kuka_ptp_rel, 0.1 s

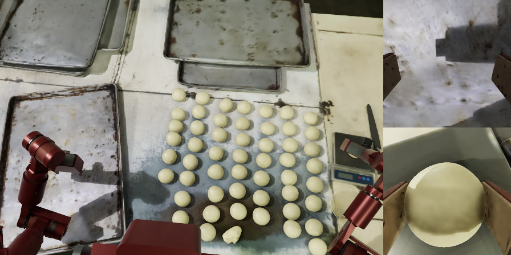R joints 130 -64 -68 -77 8 89 -5, 540 -638 56, 51 -24 -83, -42 -91 0, 50. L joints 51 83 -71 -108 -26 139 -31, 349 414 64, 4 1 -100, -1 -100 -1, 74. Camera 22 -39 1114, 46 3 -89, 9 -100 2

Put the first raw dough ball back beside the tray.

R: PTP_REL {A1 0.70, A2 0.20, A3 -0.10, A4 -0.55, A5 -0.10, A6 1.38, A7 -0.06}
R: GRIP(47.3)
